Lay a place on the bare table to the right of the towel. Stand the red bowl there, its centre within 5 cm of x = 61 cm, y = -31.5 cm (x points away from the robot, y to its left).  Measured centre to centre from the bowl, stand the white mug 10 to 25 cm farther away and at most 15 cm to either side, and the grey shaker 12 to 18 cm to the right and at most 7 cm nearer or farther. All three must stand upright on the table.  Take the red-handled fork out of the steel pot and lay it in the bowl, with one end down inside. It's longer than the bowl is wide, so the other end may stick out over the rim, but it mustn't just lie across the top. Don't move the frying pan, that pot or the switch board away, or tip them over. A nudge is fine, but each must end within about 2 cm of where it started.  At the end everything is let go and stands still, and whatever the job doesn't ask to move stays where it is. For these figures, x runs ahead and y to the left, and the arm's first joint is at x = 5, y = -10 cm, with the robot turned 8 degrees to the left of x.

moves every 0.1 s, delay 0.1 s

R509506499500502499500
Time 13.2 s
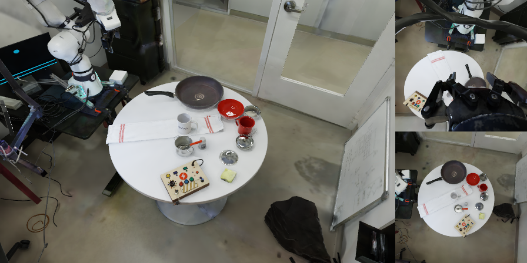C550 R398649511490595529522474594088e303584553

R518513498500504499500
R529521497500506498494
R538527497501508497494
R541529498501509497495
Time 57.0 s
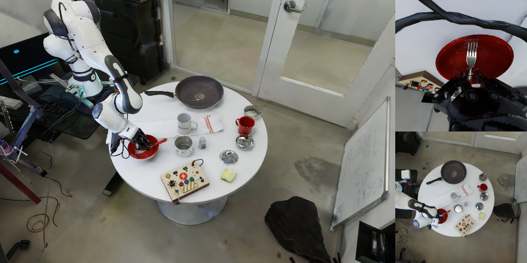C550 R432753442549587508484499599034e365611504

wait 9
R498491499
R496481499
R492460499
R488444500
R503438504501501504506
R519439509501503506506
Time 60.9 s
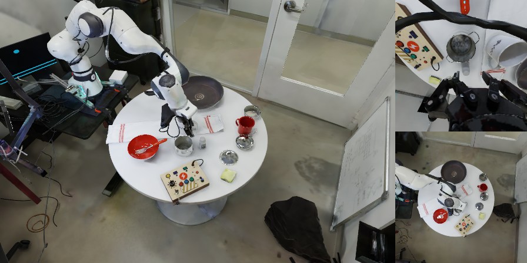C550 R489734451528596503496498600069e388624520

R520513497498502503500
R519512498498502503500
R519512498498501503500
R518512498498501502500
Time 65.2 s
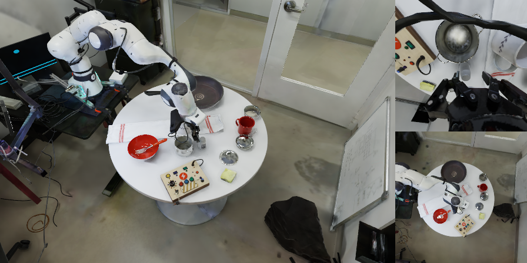C550 R496748453523597504497497600069e394638518

R518522490497501497500
R517519490497501497500
R516517491497501498500
R516517492497501498500
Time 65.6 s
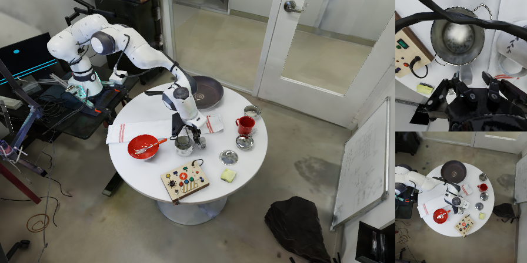C550 R498753453524597503497497600069e395643517

R515517492498501498500
R515517492498502498500
R513515492498502498500
R512512493498502498500
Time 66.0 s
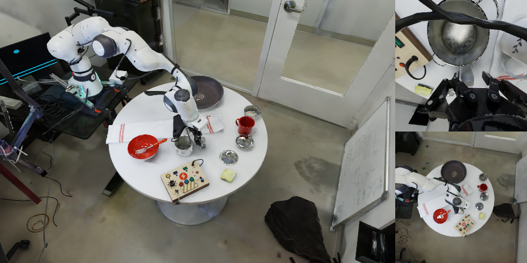C550 R499755452524597503496498600069e396646516

R512509494498502498500
R511507494498502498500
R511506494498502498500
R510507494498502498500
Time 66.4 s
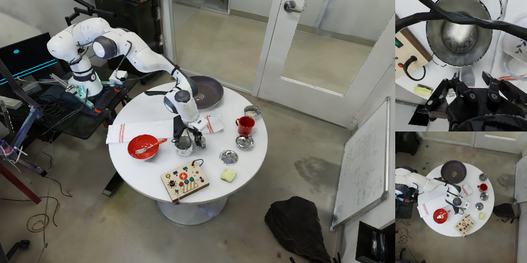C550 R500756452524597503497498600069e396648516

R510506495
R509504496
R507500497
R504498498
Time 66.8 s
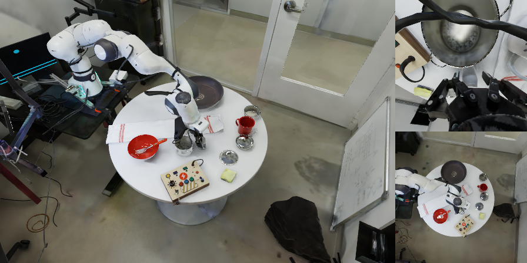C550 R501759451525597502498499600069e397651516

R501497498
R499497499
R498498500
R498499500
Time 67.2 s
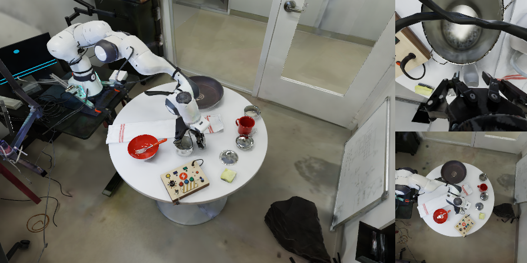C550 R503758451526596501498500600069e397652516

R498500501
R498500501
R498500501
R498500501
R498500501
R498500501
R498500501
R498500501
R498500501
R498500502
R498500502
R499499502
R499499502
R499498502500499501460
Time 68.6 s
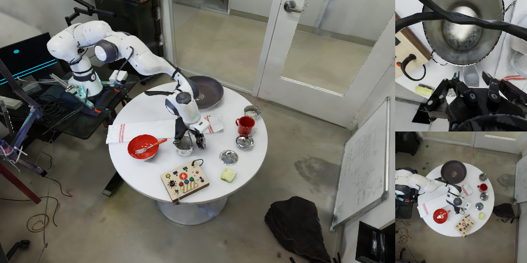C550 R502758450526597501499500600069e397652516

R499498501500499501460
R499498501500500501460
R499498501500500501460
R499499501500500500460
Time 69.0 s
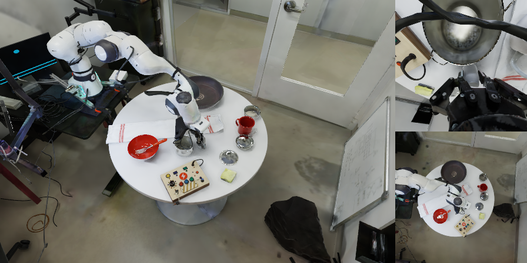C550 R502758451526597501498500600043e397652516

R499499501500500500460
R499500500500500500460
R500499500500500500460
hold
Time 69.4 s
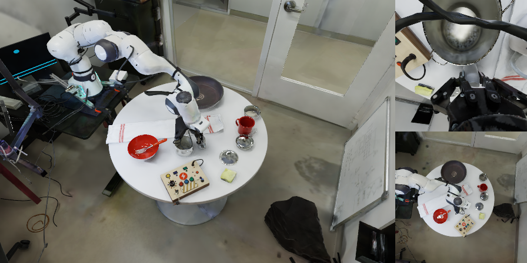C550 R502758451526597501498500600040e397651516

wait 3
R496492502
R493483504
R491465506
R491450506
R491448505
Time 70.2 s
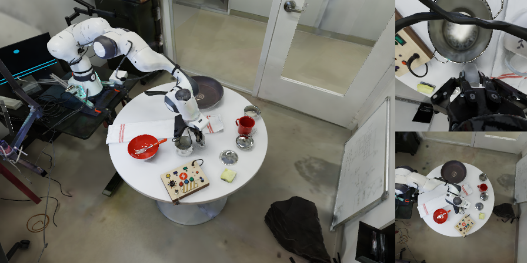C550 R501753451526597501499500600040e396646517

R490453506
R490471505
R492488504
R494499502
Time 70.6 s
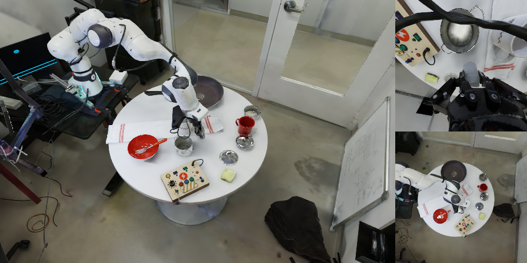C550 R500739452526596501498500600040e394635519

R497504501
R499504500
hold
R502500498
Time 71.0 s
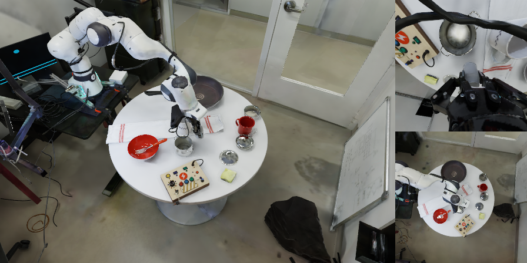C550 R498739453525597501499499600040e393634519

R502500498
R502500498
R502500498
R502500498
R502500498
R502500499
R502500499
R502500499
R502500499
R502500499
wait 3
R495493496
R490484493
R477480487501501500490
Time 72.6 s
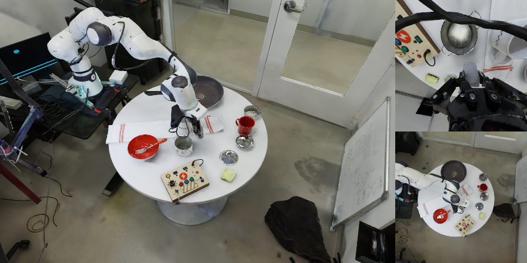C550 R498738452526597500498500600040e393633519

R466477483501502500490
R456479483502503500490
R450484483503504500490
R448489485503505500490
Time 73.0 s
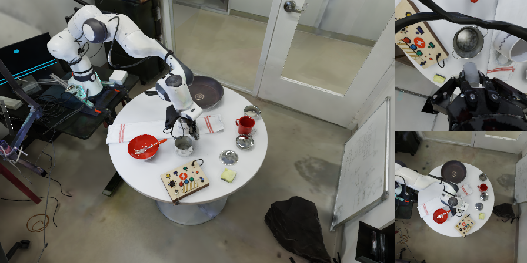C550 R492733445526597498500502600040e391629518

R448493486503505500490
R459496493503504499490
R460496494503504499490
R459496493503505498490
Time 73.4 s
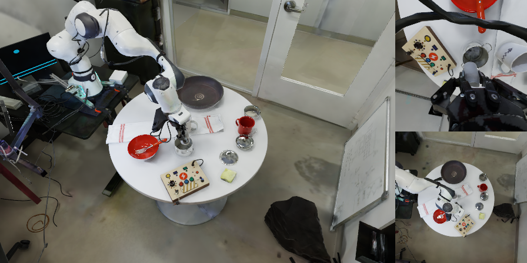C550 R479732437524597497504502600040e386623516

R455496490503505498490
R461495493503504498490
R460495492503504498490
R459494491502505498490
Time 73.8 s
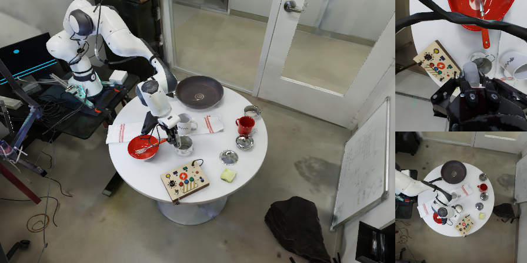C550 R468732432524597496508502600040e382619515

R456495489502505498490
R464495493502504498490
R463495492503504498490
R461494491503505498490
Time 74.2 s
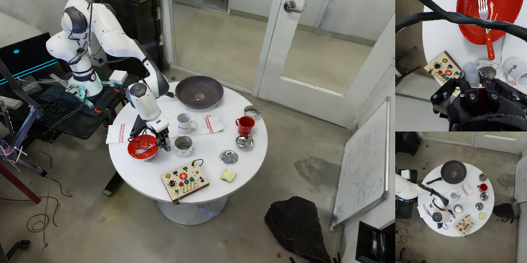C550 R458732426524597495512502599040e379616513

R457495488502505498490
R464495492502504498490
R464495492502504497490
R463495492502505497490
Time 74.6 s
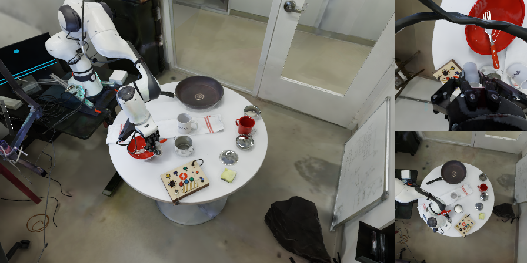C550 R447731420523597494517502599040e375614511

R458495489502505497490
R465495493502504498490
R464495492502505498490
R464496491502505498490
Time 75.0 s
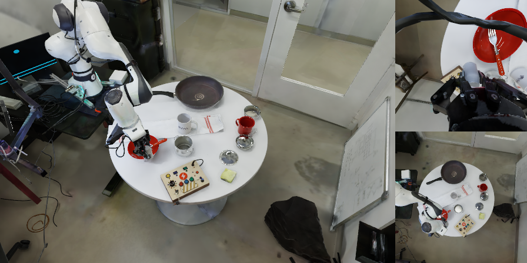C550 R436731414523597493521502598040e372612509

R460497489502505497490
R468497493502504497490
R468505493502504497490
R469512493502504497490
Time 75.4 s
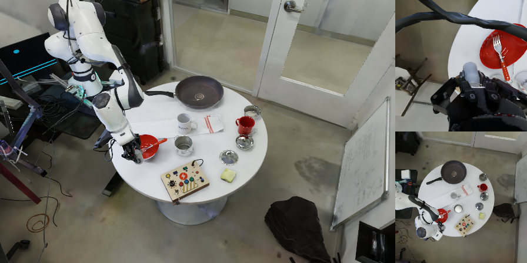C550 R426731408523597492525502597040e369611507

R472515494502504497490
R478526495501503498490
R485537497501502498490
R493544500
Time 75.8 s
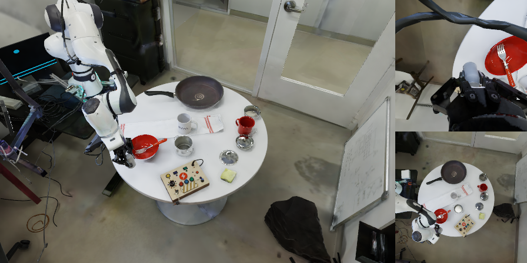C550 R417735405523597492528501596040e367612504

R498546501
R501537501
R502530499501501497490
R503523497501501497490
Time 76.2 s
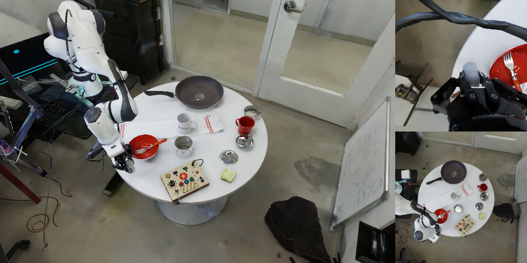C550 R414748406522597493528501596040e368617500

R503519496500501496490
R504515495500501497490
R504513496500501497490
R504512497501501497490
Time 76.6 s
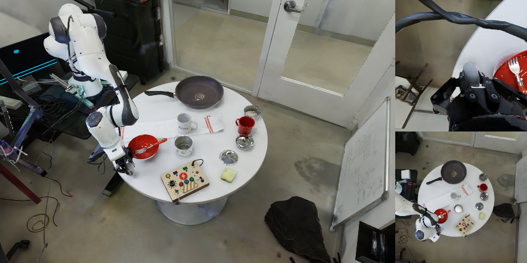C550 R414753405522597492528501596040e369621498

R503511497501501497490
R503511497501501497490
R502512497501501497490
R503511497500501496490
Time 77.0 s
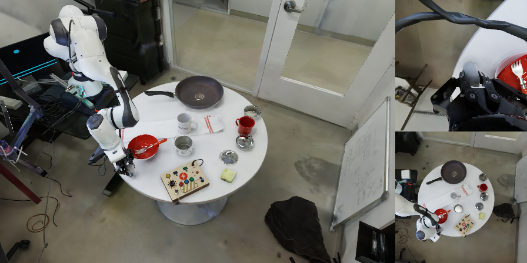C550 R414755405522597493528501596040e370622497

R503509497500501496490
R504506498501501497490
R504504498501501497536
R504503499501501497536
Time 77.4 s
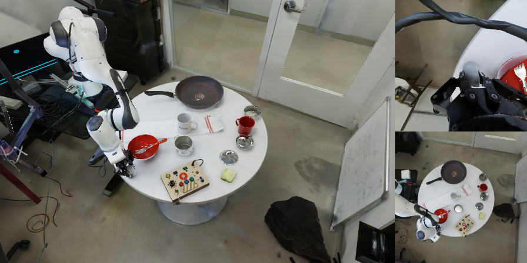C550 R413757404522597492528501596040e369623496

R504503499501502497536
R503503499501501498528
R501502499500501498519
R501501500500500499510
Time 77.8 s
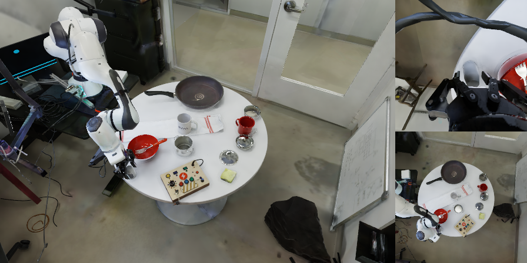C550 R414758404524597493529500596071e369624496

hold
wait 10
R500491501
R499481501
R500460501
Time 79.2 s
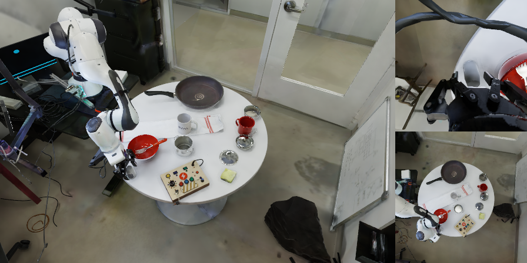C550 R415758404525597493529500596076e369624496

R499442502
R504431515502501501500
R509428529503503502500
R514445543504505502491
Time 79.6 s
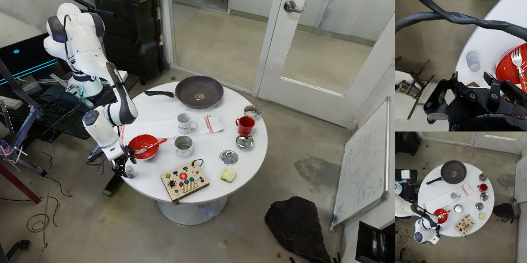C550 R417744401527596490528502596076e367618499

R518463552504506502491
R517479556504506503493
R507489543504505503500
R506491538502506503495
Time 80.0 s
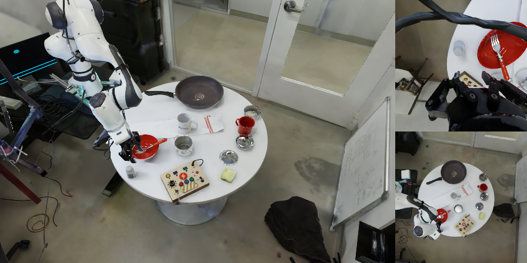C550 R426732412527596491530500595067e367609508

R507490537502507503495
R512488540501507503500
R508488533501506503500
R510487535501506502494
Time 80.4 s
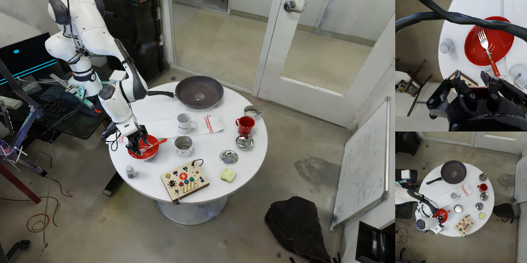C550 R432731422526596491534500594061e369606513

R510487536501507502494
R513486539501507502495
R507488532501506502500
R509488533500506502494
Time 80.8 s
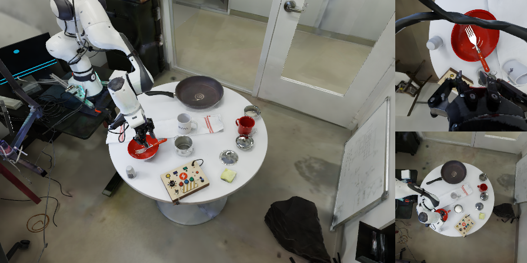C550 R439729431526596490537499593055e370604519

R510488535500506502494
R513487539500507502495
R508489531501506502500
R509490533501506502496
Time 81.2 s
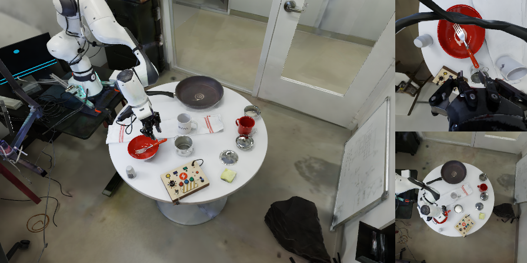C550 R446727440525596489540500592049e371602524

R510491533501506502495
R514491537500507502500
R508492530500506502500
R510494532500505502500
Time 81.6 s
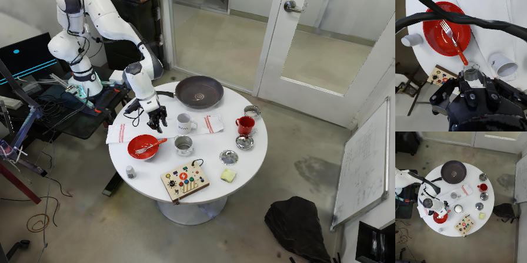C550 R453725449525596489543499590045e372601528

R511495533500505502500
R514496536500505502500
R508496528500505502500
R508499527500505502495
